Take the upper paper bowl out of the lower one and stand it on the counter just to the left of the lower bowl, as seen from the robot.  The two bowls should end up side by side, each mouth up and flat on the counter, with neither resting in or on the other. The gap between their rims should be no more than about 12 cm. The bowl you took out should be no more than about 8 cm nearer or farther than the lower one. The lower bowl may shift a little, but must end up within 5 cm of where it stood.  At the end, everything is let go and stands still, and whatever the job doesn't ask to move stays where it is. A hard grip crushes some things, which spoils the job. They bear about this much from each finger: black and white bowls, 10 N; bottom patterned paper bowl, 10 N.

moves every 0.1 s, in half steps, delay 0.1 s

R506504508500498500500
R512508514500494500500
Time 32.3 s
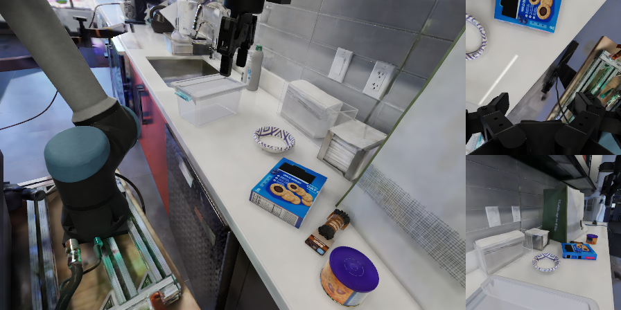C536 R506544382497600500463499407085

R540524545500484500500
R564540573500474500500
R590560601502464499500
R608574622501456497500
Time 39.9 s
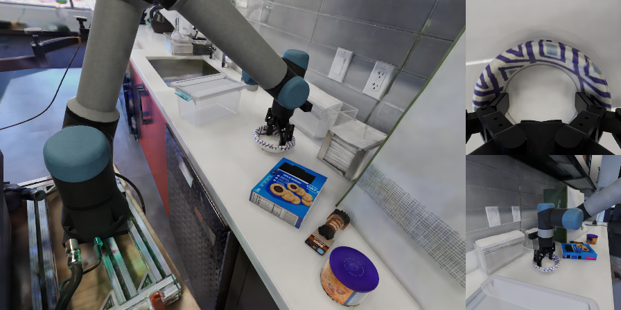C536 R553616434500600500535500406085

R499442498
R499454498
R499472498
R499484498
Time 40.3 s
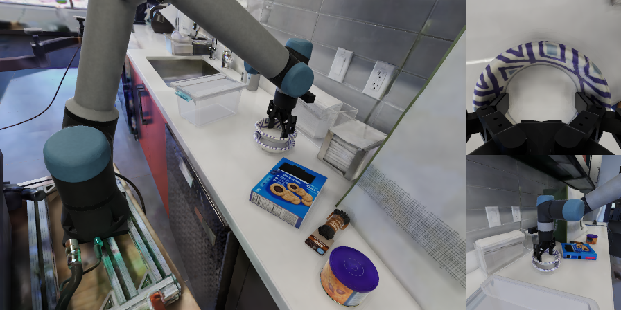C536 R553608434500600500535500406085

R500492500
hold
hold
hold
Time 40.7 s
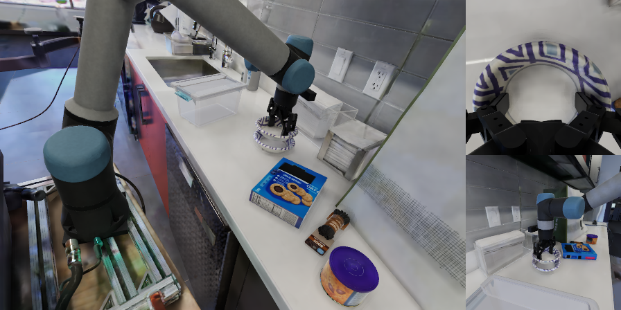C536 R553607434500600500535500406085

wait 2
R499500507500502500500
R499500514500506500500
R492500545500518500500
R486500576498530501500
R479502609498544501500
R475504631499554503500
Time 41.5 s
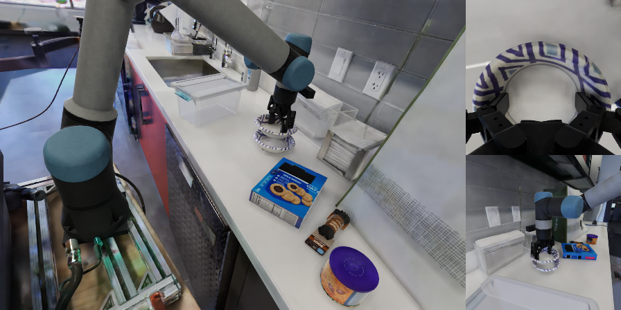C536 R552606440500600500527500404085

R472508647499560503500
R469512655501562502500
R468524653500558500500
R468536653500556500500
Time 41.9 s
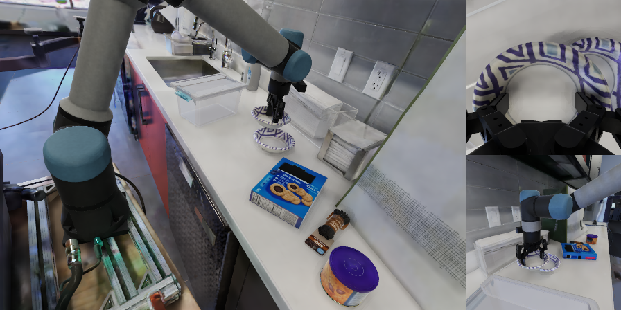C536 R549607458500600500502500400085

R472554630498540501500
R477568610498526501500
R482570577498514501500
R489570551500508500500
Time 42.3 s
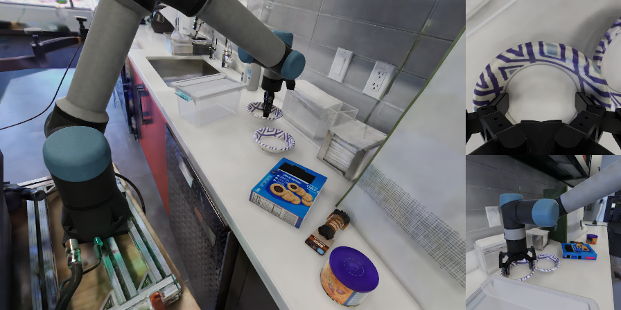C536 R546612473500600500486500401085

R493554529
R495542516
R498528508
R496522505
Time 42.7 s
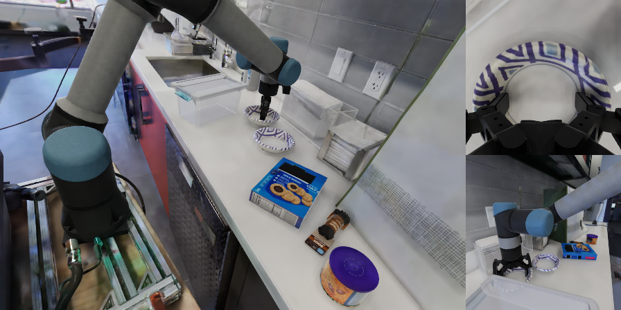C536 R546617476501600500485500401085

R496516502
R496514500
R496514500
R496512500
R496512500
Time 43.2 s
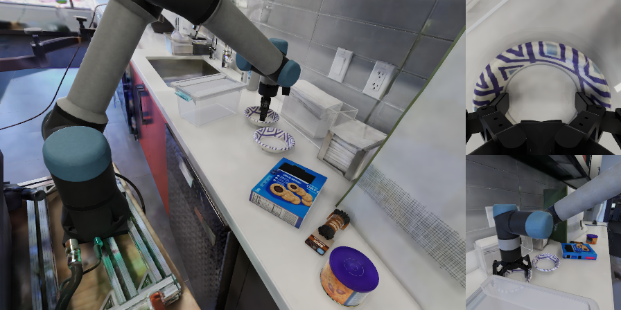C536 R546618476501600500485500401085

R496508500
R497506499
hold
hold
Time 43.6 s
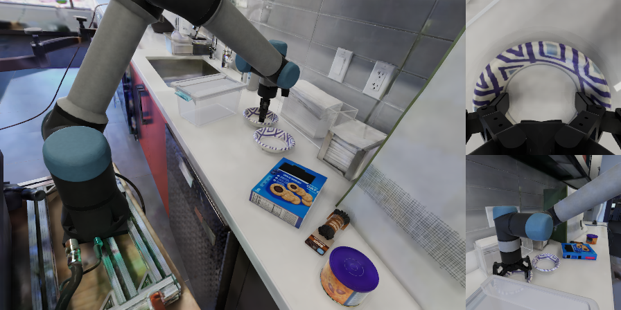C536 R545619476500600500485500401085

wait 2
R500498500500500500493
R500498500500500500493
R500498500500500500493
hold
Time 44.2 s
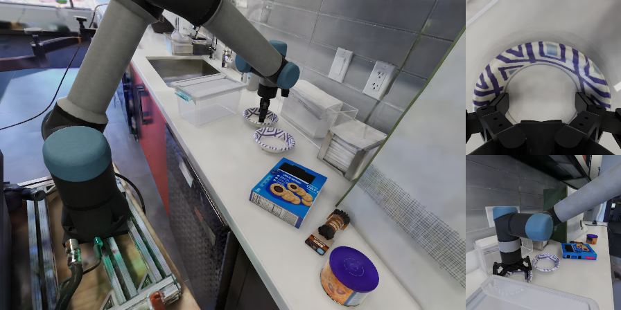C536 R545619476500600500485500401083

hold
hold
hold
R500500500
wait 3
R500492500
R500484500
R500448500
R499414498
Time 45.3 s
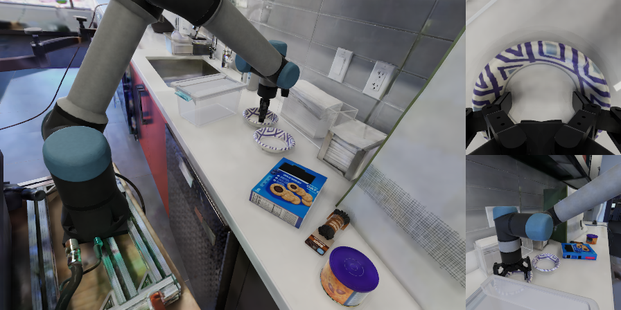C536 R545619476500600500485500401078

R495378491
R491354482
R480352463
R474360446
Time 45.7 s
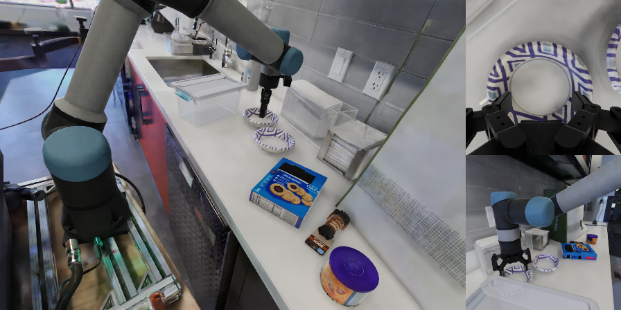C536 R544605475500600500485500401078

R474390448
R478420455
R486452469
R491472480
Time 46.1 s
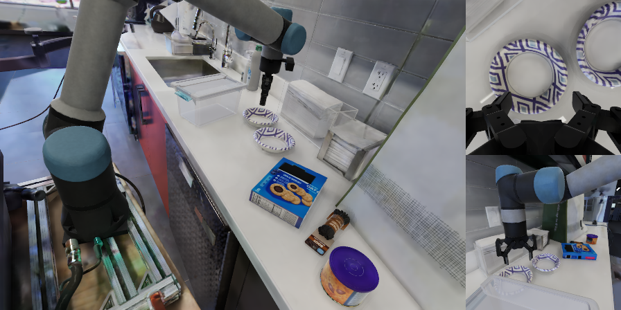C536 R541593469500600500484500401078

R496486488
R496492493
R498494496
R499496498
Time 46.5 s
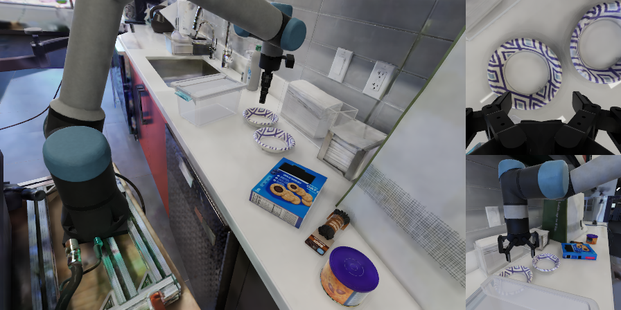C536 R540591468500600500484500401078

R501496497
hold
hold
hold
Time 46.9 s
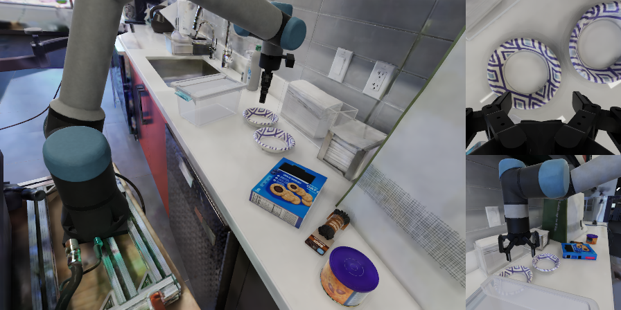C536 R540591468500600500485500401078

hold
hold
hold
hold
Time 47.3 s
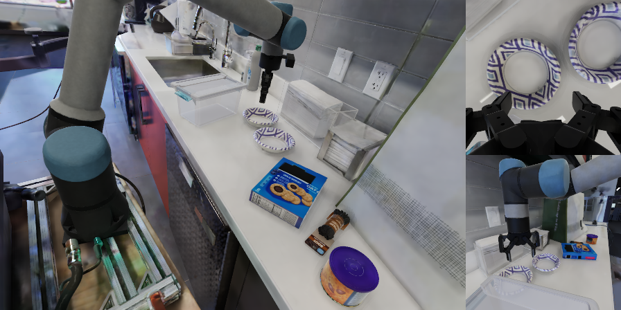C536 R540591468500600500485500401078

hold
hold
hold
hold
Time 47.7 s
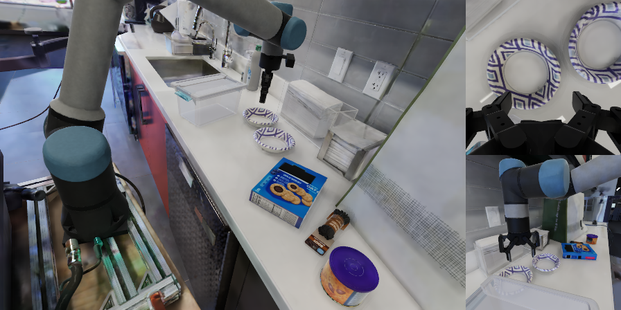C536 R540591468500600500485500401078

hold
hold
hold
hold
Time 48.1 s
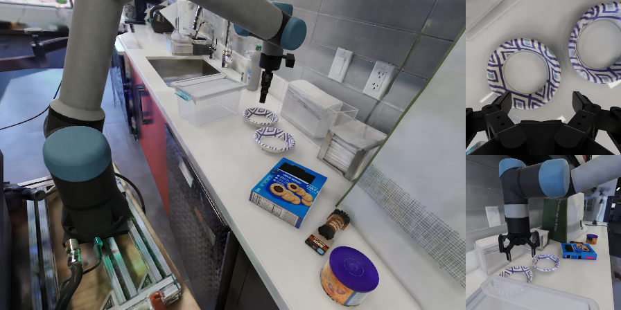C536 R540591468500600500485500401078

done
